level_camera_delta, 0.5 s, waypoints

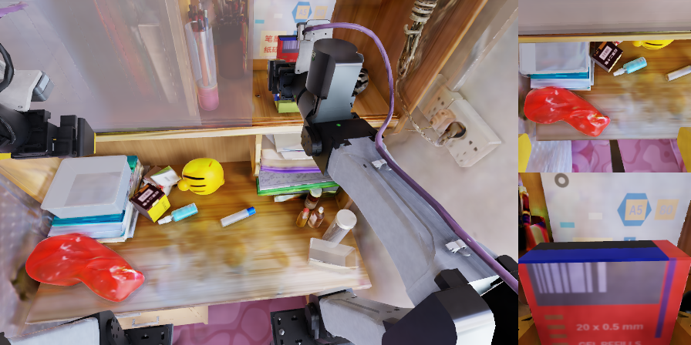R 90 263 482, -12 8 99, 99 -2 12, 68. L -322 319 280, -6 88 47, 99 0 13, 93. Camera 807, 5 79 61, 100 -6 0

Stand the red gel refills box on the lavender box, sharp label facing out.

R500499507507500501496 L500500500500500500501
